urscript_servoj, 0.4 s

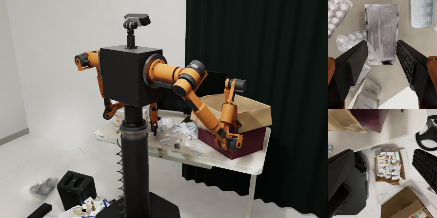R joints 122 -66 -83 -117 30 134 9, 374 -404 215, 25 1 -97, -1 -100 -1, 73. L joints -95 -95 143 -107 4 113 -21, 363 181 50, 7 4 -100, -50 -87 -7, 40. Camera -1033 -1088 918, 72 61 -34, 64 -76 0
servoj([2.1330, -1.1520, -1.4537, -2.0366, 0.5285, 2.3453, 0.1514]) # right
rq_move(0) # right
servoj([-1.6651, -1.6599, 2.4892, -1.8635, 0.0651, 1.9755, -0.3724]) # left
rq_move(116) # left

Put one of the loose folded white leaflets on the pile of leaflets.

servoj([-1.7435, -1.6815, 2.5433, -1.8457, 0.1346, 2.0009, -0.3780]) # left
rq_move(157) # left
